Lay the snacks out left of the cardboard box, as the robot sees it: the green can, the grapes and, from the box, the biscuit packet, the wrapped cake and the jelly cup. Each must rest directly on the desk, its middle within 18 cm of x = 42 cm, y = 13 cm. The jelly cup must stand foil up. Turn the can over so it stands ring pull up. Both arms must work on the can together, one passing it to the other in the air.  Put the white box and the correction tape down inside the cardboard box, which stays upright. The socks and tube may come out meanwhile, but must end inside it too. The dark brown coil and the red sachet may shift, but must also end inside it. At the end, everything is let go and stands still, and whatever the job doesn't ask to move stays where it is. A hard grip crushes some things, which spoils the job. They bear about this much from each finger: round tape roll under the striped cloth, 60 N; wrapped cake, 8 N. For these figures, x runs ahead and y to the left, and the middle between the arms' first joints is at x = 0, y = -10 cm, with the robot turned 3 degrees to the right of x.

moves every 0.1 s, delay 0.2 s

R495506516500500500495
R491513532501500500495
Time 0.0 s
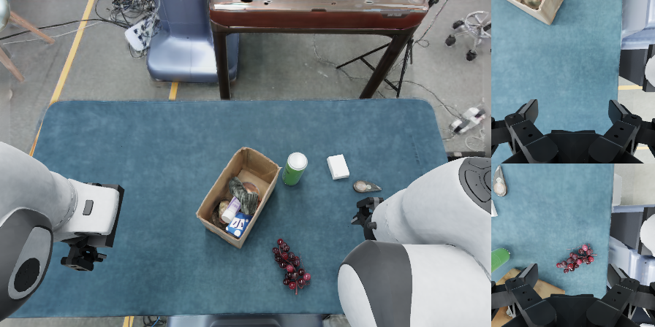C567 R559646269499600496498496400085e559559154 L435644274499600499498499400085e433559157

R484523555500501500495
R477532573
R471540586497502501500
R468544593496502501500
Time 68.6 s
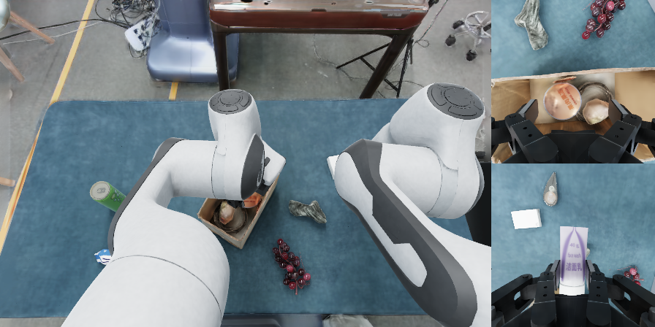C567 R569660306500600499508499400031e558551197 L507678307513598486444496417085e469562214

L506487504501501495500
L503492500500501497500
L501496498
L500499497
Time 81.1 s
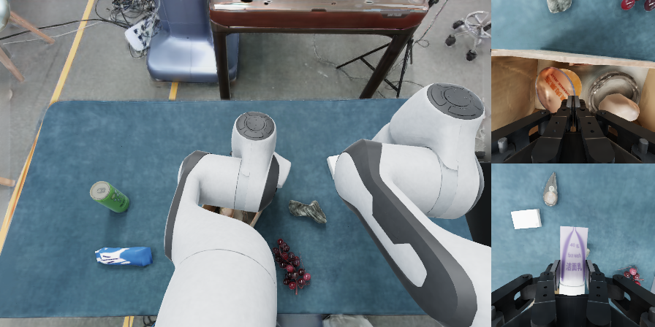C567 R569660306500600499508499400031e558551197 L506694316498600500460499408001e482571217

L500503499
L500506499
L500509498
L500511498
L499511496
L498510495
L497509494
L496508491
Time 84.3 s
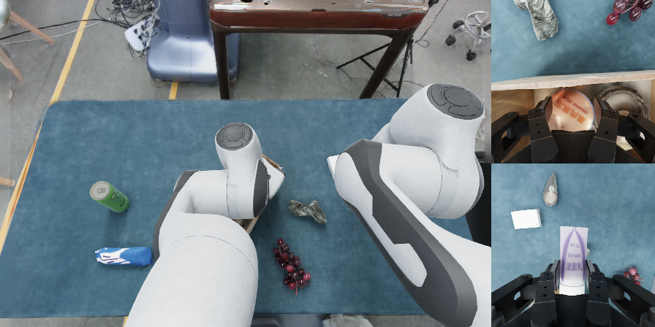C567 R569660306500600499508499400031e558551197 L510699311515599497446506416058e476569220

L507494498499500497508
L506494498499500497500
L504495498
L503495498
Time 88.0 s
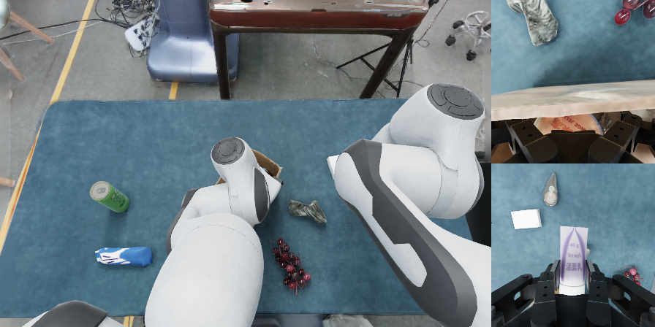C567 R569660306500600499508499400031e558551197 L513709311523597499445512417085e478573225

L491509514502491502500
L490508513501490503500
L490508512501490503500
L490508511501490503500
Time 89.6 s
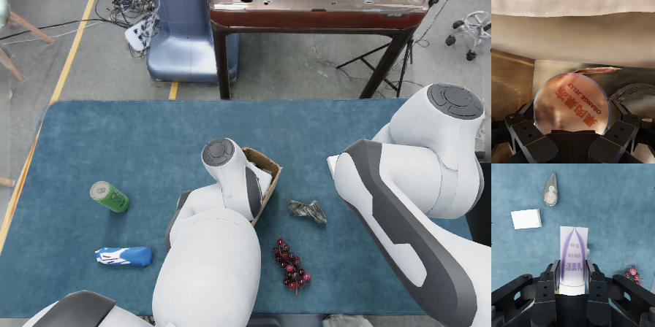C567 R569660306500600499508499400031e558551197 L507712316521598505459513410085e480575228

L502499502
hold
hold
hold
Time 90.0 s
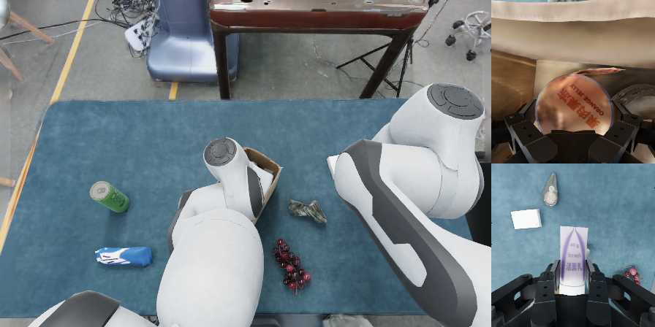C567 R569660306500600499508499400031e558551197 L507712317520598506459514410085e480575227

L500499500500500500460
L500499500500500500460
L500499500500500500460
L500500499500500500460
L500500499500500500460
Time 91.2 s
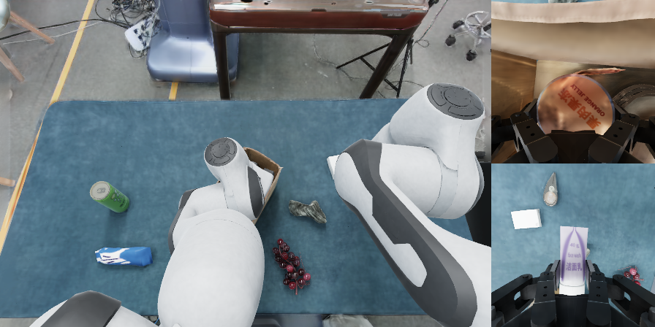C567 R569660306500600499508499400031e558551197 L508712317520598506459514410076e480575227

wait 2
L498489498
L497478495
L496466492
L495457487
L494446480
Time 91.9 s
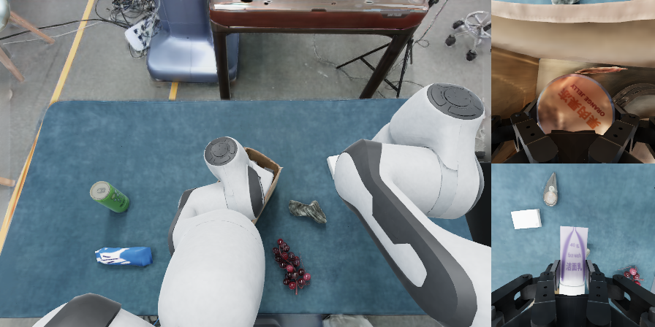C567 R569660306500600499508499400031e558551197 L507710318520598507460514410076e480575226

L492438475498501498490
L491432473497501498490
L492428473497501497490
L493426475497502497490
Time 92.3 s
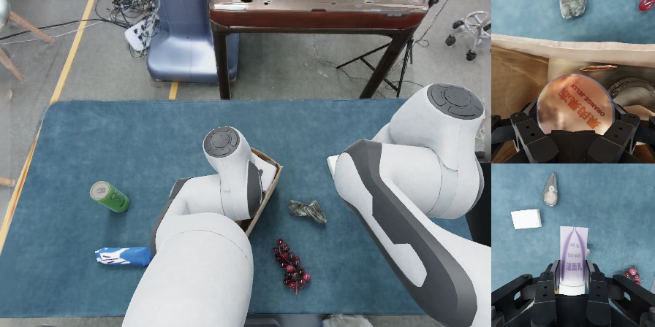C567 R569660306500600499508499400031e558551197 L507697318518598508460515410076e474568221

L495424477497502496490
R484501503 L487429481498497496490
R469503506 L479434485498492496490
R445505510 L459461491498479497490
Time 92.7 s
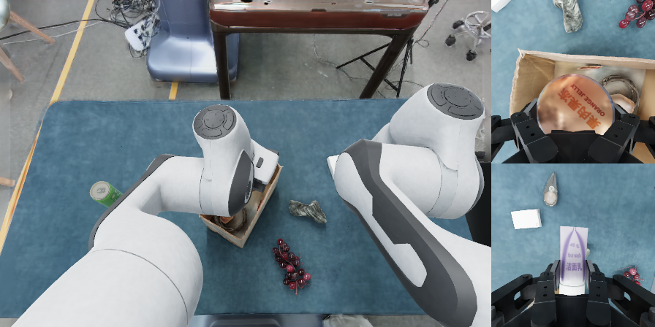C567 R569660306500600499508499400031e558551197 L505676316517598508461514409076e460558214

R427508514 L442486496499470497490
R415510517 L430501500499463497490
R412513521 L424506503500460498490
R412515525 L425502506501459498490
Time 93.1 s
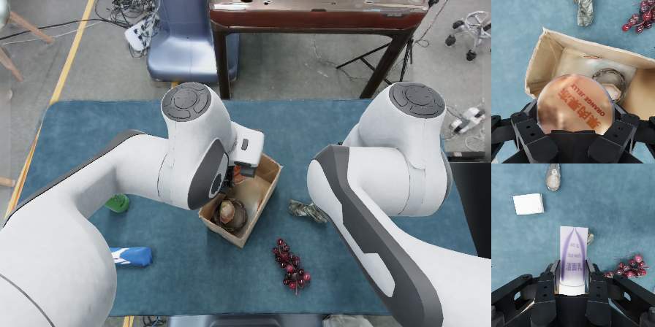C567 R555661307501600501508500400031e556551197 L494664317516598511484514402076e443554211

R413516529 L428496508502458497490
R418516531 L431501509503458497490
R421517531 L432509509503459497490
R434516529 L440534506503464498490
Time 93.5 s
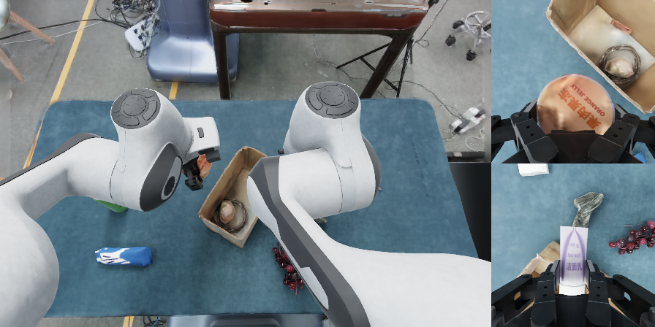C567 R528662310501600502508502400031e553552202 L470667321508598517530514405076e436553210

R445514526 L448557505502469499490
R465512521 L456575506501474500490
R481509517 L458586508501477504490
R492507513 L464583510500483507490
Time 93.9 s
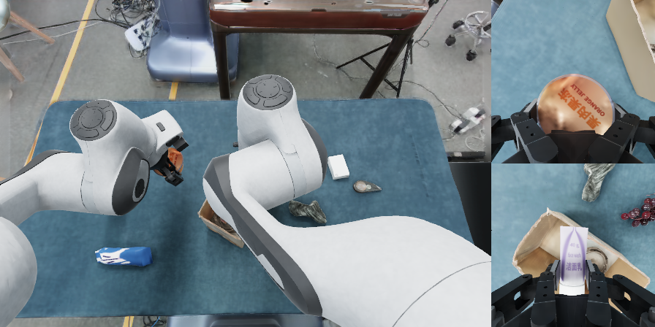C567 R509665314500600502508502400031e551554212 L452674324507597521565512425076e437554212

R497505510 L471575509500488507490
R498505509 L483563509500494505490
R498505508 L491550510
R498505508 L497535510
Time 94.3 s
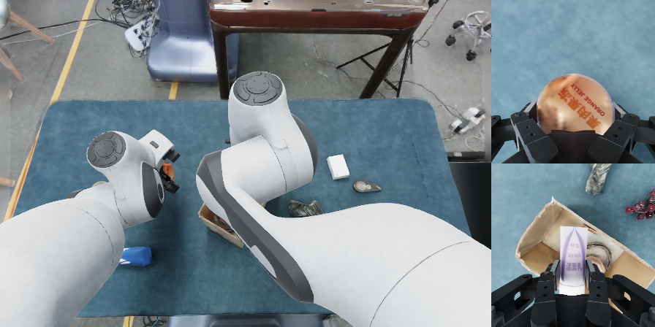C567 R506665316500600502508502400031e551556215 L441700324498598522579514441076e454562228

R498505506 L499525509
R499503504 L500518508
R500501502 L500514507
L500510506
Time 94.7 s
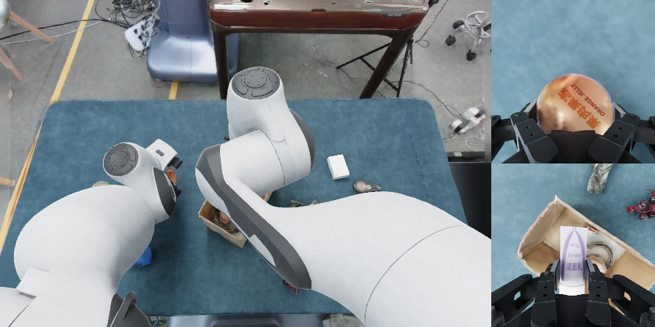C567 R505667318500600500508500400031e551556218 L440709325497598521580515442076e458568236

R501498498 L500506505
R501498498 L500503505
R501498497 L500502505
R501498497 L500501505
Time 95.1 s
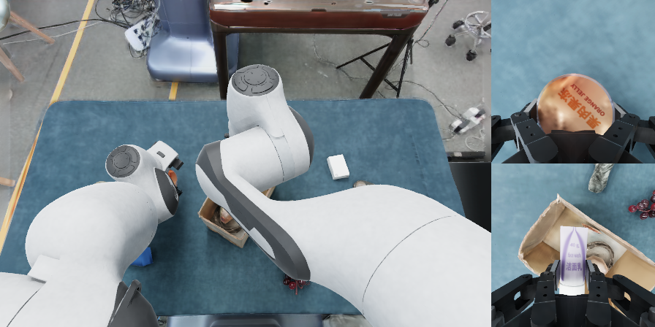C567 R505667319500600499508499400031e551557219 L440712325497598521580515442076e457569238

R501498497 L500501504
R501498497 L500502503500502500514
R501498497 L500502502500501500509
R501498497 L500501501500501500509
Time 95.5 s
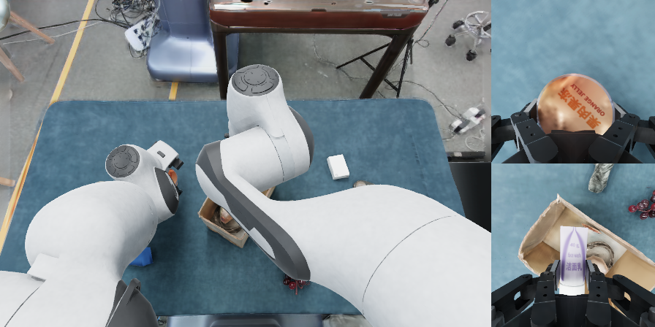C567 R505667319500600499508499400031e551557219 L440712326498598522579515441076e457570239

R501498497 L500501501500500500507
R501498497
R501499497 L500501498
R501500497 L500501498
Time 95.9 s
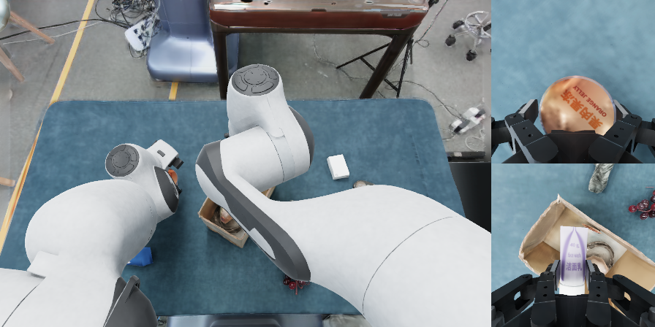C567 R505667319500600499508499400031e551557219 L440712327498597522579515440085e457570239

R500501498
hold
hold
hold
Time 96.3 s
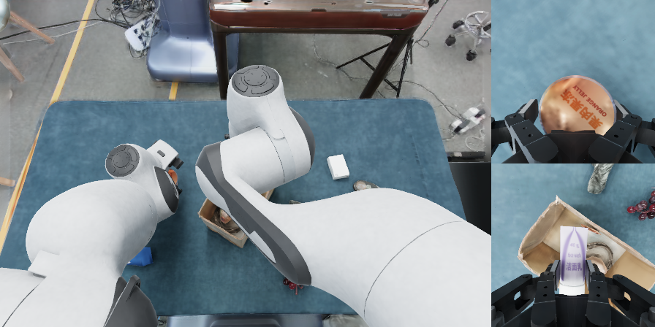C567 R506667318500600499508499400031e551557218 L440712327498597522579515440085e457570239

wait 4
R499515502 L501496498
R498529503 L502491496
R498545503 L502484494
R498558504 L502478492
R497565505 L502472489
R497568506 L503466486
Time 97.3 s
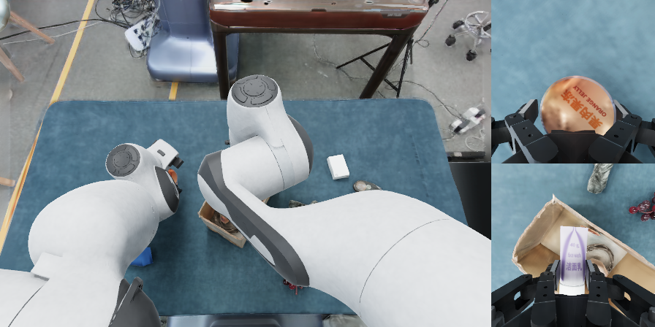C567 R506672317501600500509500400031e551557220 L440711327497597523579516441085e458570238

R497566507 L503454481496507498492
R497563508 L502445476493512498492
R498557508 L501442472489522499492
R498551507 L500443469486530500500
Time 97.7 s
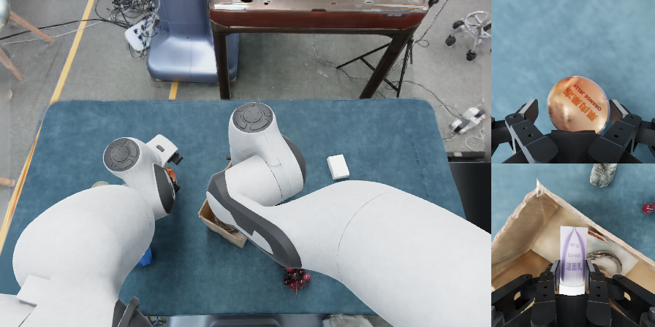C567 R506690316501600500509500400031e550562229 L440704327495597522577518438081e457566233

R498546507 L499449467483535500500
R498542507 L498453469482538501500
R498536508 L496454473482540502500
R498534507 L494453478483541503500
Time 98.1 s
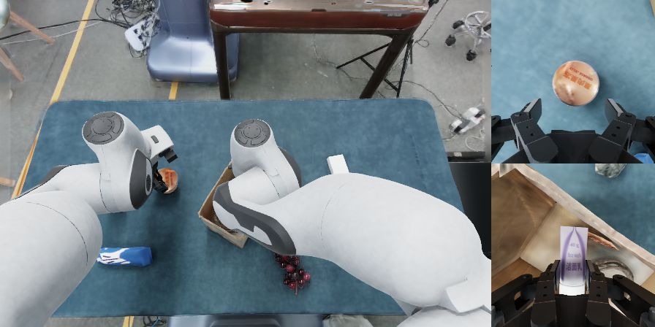C567 R506703316500600499509499400031e550567236 L439689321497600509556509418077e448558222

R498532507 L491453480483541504500
R498531507 L489453481483541504500
R499531507 L487455482484540505500
R499530506 L487456482485538505500
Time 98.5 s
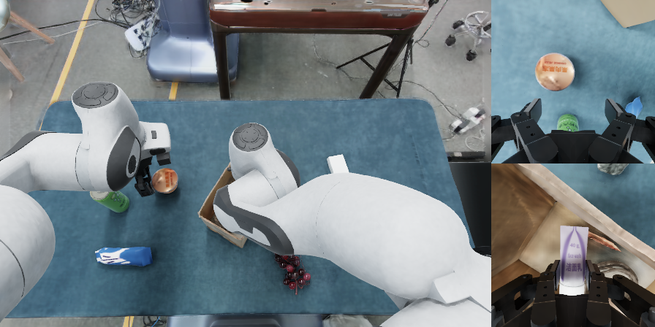C567 R505705317501600500509500400031e549568238 L439677315495600492520493402077e441555217

R499530506499499501514 L488462484487532504500
R499530506499499501514 L488468486489527504500
R499530506499500502514 L489477490493518503500
R499529506499500502509 L489485492496511502500
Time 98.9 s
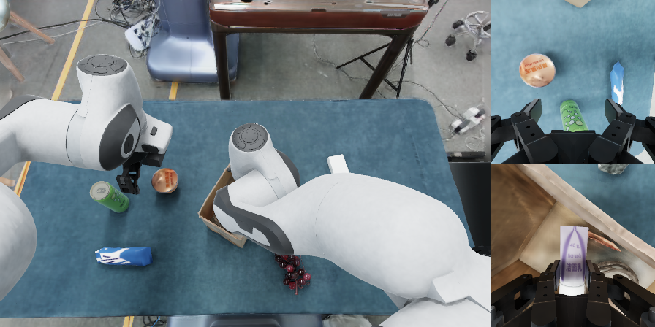C567 R505705317501600501509501400033e549568238 L438666312487597481485479403077e440554215

R499521505 L489489493498506502500
R499510504 L488491493499504502500
R498501503 L488491493499504502500
R499495502 L489491493499503502500
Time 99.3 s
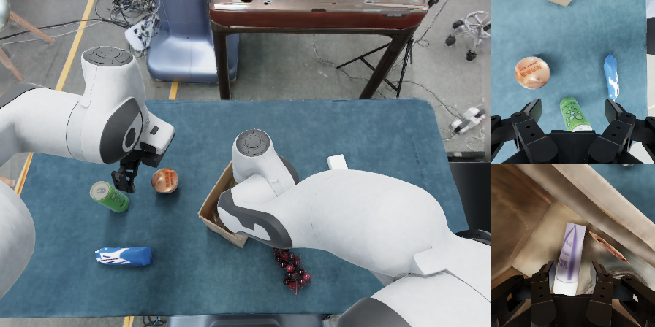C567 R506713318499600500509500400044e548572242 L438664311484596478476475406077e439554215

R500493499 L492492494
R501495497 L495494496
R501496495 L497497497
R502496495 L498500498
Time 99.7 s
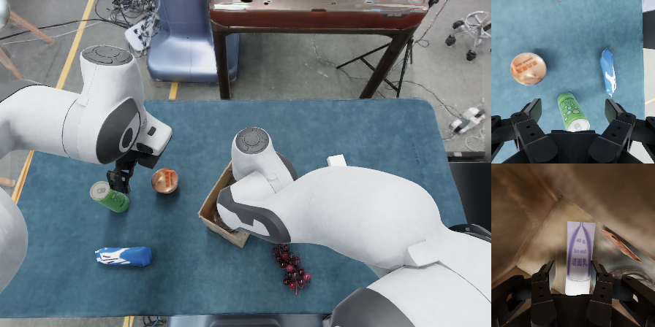C567 R505713320499600501509501400044e548573244 L436662310481596478474473407077e438554214

R502496496 L500503498
R502496497 L501504498
R502496497 L501504499
R501497497 L500502500
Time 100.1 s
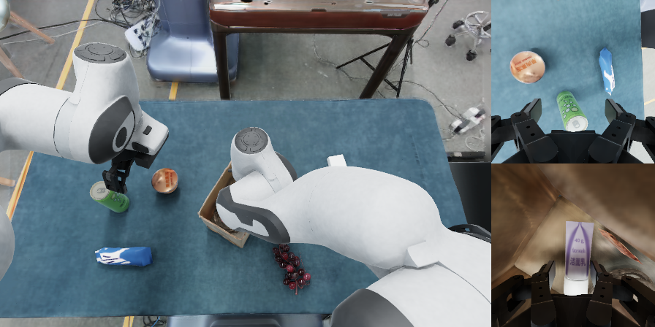C567 R505713319499600500509500400044e548573244 L435661309482596478474474407077e437554213

R501499497
R501500497 L499501502
R501501497 L500501502
R501501498 L500501502
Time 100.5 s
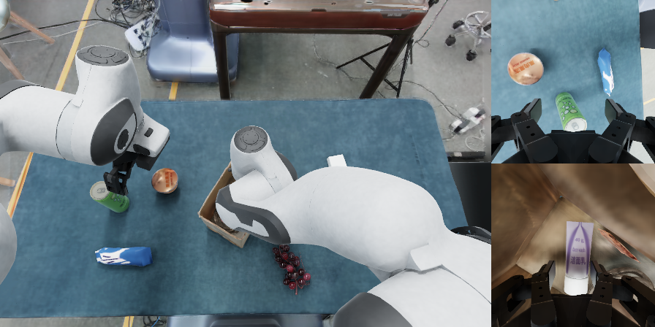C567 R505712319500600500509500400044e548572243 L435661309482596477474473407077e437554213

L500501502
hold
hold
hold
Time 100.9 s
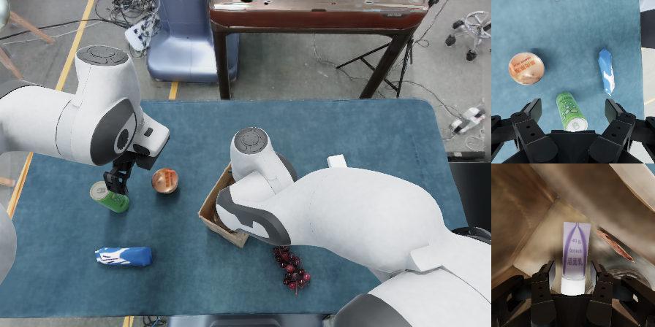C567 R505712318500600500510499400044e548572243 L435661309482596478474474407077e437554213

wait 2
R500483501
R500467501
R500447500
R500433497
R500425495
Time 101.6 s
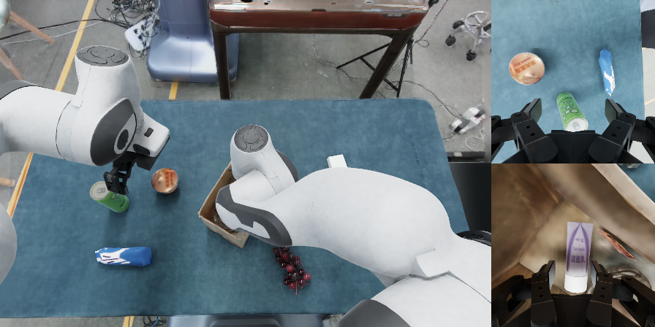C567 R505708319500600501510501401044e549570240 L435662309482596478474474407077e437554213

R500424493
R503427492498503500500
R505430492498505501500
R523444491498516501530
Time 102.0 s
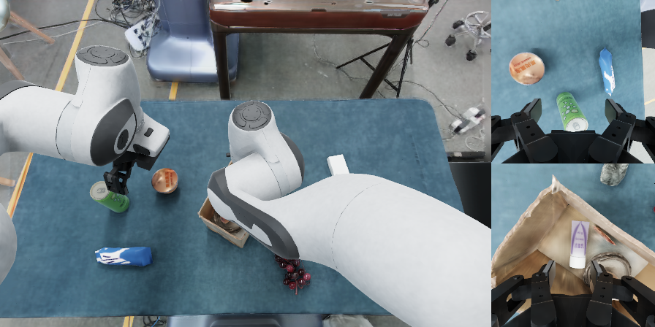C567 R505687320501600502510501401044e550562229 L435662309482596478474474407077e437554213

R539456490498526502530
R555473488498536502529 L514502499
R565485485498543502516 L529505498
R568491482499546502500 L552509495
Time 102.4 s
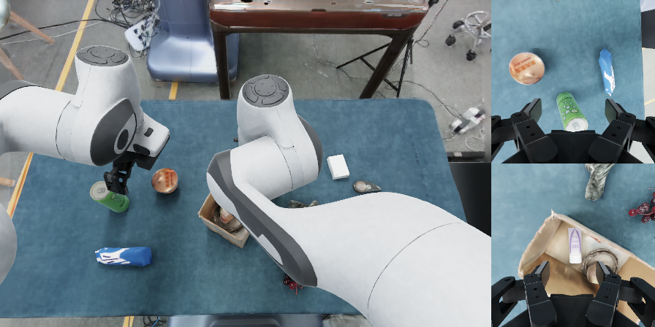C567 R513669318501600501495501400064e552556217 L435662309482596478474474407077e437554213

R566492480499547502500 L571512493
R564490480499547502500 L584515492
R562489481500547502500 L588517492
R562488482500547502500 L587519494
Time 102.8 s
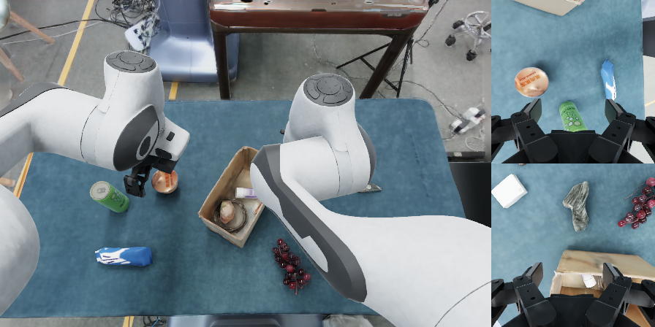C567 R535666315502600500454501411074e555553208 L448663308481596479474475407077e440554213

R562488483500547502500 L585518496
R559488484500545503500 L581517499
R557489485500543503500 L577516500
R546490487500537503500 L565515502
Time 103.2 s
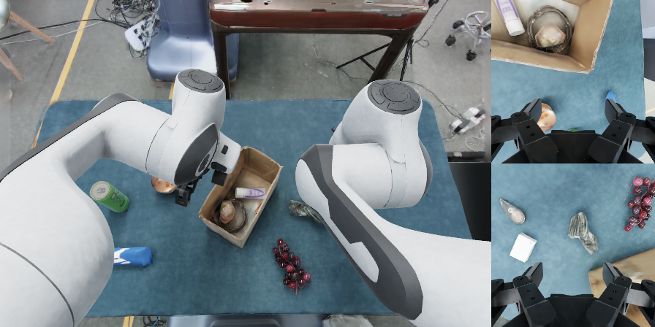C567 R556663310502600501419502441074e557552201 L473668304481596479473475407077e448555215

R535492490499531503500 L554515503
R517494493499521503500 L535510504
R504496497499513502500 L522506504
R495497499500507502500 L513501504
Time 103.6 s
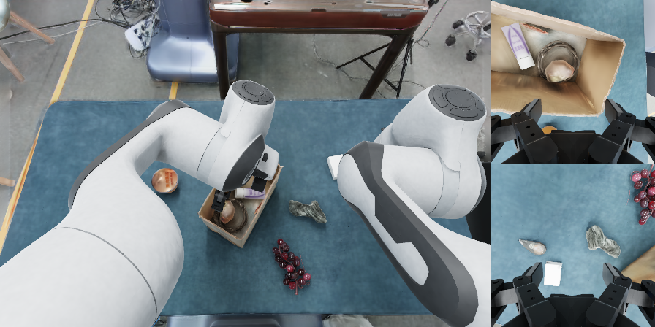C567 R574661306502600500403502474074e558551197 L491673303480596479473474407077e457559218

R493497500500505502500 L510499503499499497500
R493497500500504502500 L510498502499499497500
R493497500500504502500 L508499502
R493498500500503502500 L505500501
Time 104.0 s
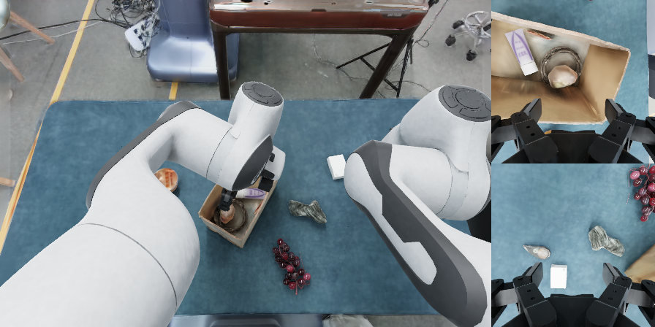C567 R575661306502600500403502477074e559551197 L493674303480596479474475407077e459560219

R494498500 L502501500
R496499500
R498500500
hold
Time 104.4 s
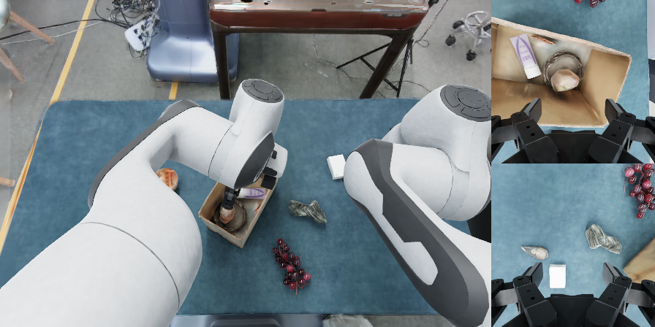C567 R573660306500600500402500481074e558551197 L495674304482596479475475407077e460560219

hold
hold
hold
hold
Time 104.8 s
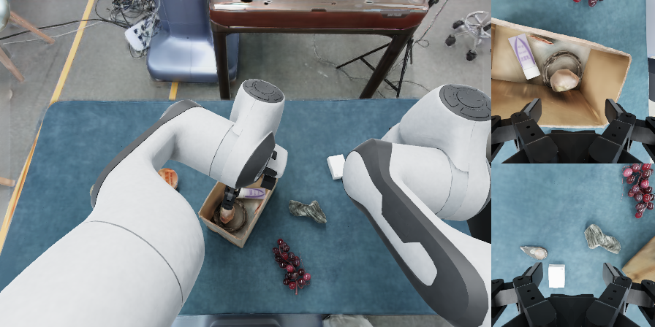C567 R573660306500600500402500481074e558551196 L494674304482596479474474407077e460560220

hold
L503514500500498499500
L505528501500497497500
L504540501501496497500
L501548501502497497500
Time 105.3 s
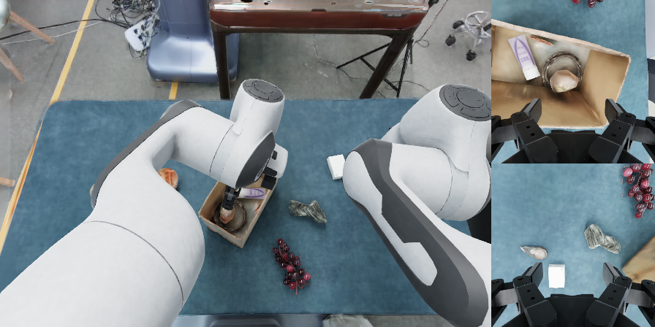C567 R573660306500600500402500481074e558551196 L495674303483596478474474407077e461561220

L496548499501498498500
L494545496
L493541495
L494538494
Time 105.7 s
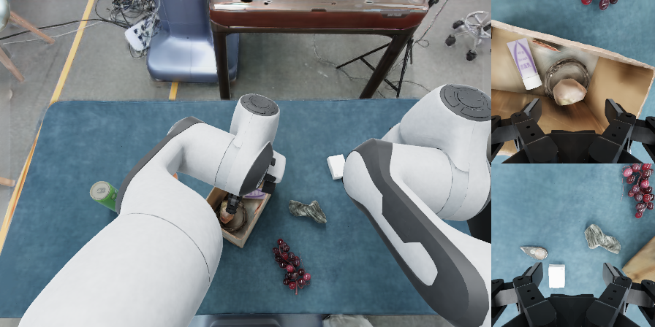C567 R573660306500600500402500481074e558551196 L496686304485596478476475406077e465564223

L495533494
L495528494
L497519496
L498512497
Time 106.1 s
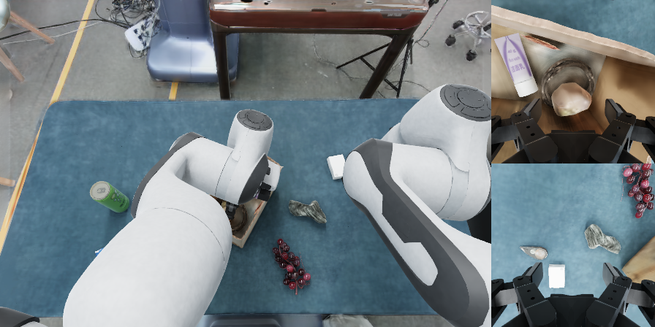C567 R573660306500600500402500481074e558551196 L494696302485596477477474406077e468566226

L499506498
L500504498
L500503498
L500503498
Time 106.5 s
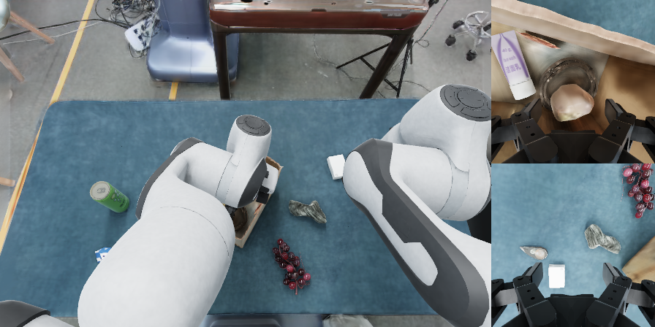C567 R573660306500600500402500481074e558551196 L494699302485596477477474406077e469568227

L500503497
L499501497
L500499497
L500497498
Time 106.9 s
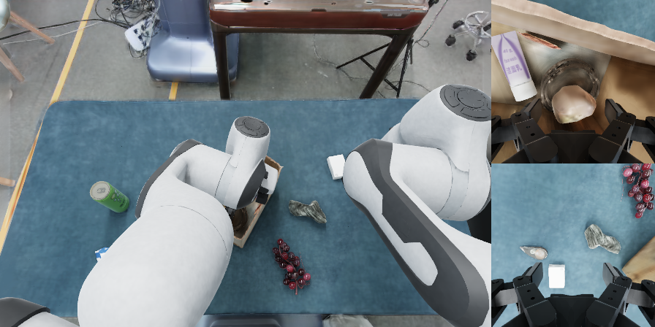C567 R573660306500600500402500481074e558551196 L494701302486596478476475406077e469568227

L501496498
L501496498
L501496498
L500497498
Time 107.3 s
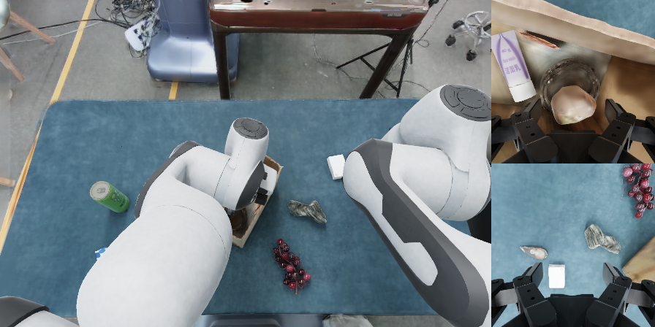C567 R573660306500600500402500481074e558551196 L494701302486597478476475406077e469567227

hold
hold
hold
hold
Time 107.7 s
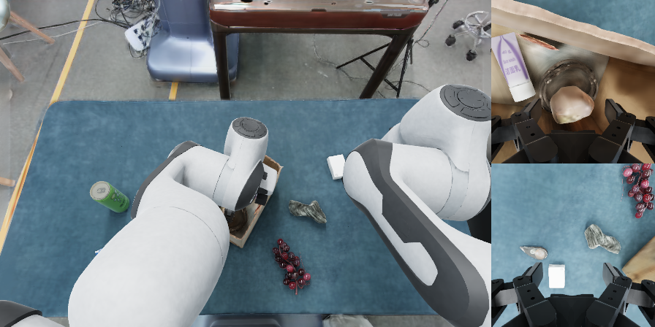C567 R573660306500600500402500481074e558551196 L494700301487597478476476406077e468567227

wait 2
L499506500
L499511500
L497515500
L496518501
L495520503
L494521504
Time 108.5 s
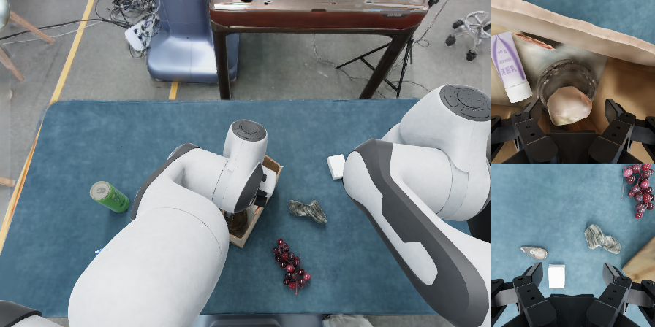C567 R573660306500600500402500480074e558551197 L493701300487597478476475406077e468567227

L493523505
L494523505
L494523505
L495522505
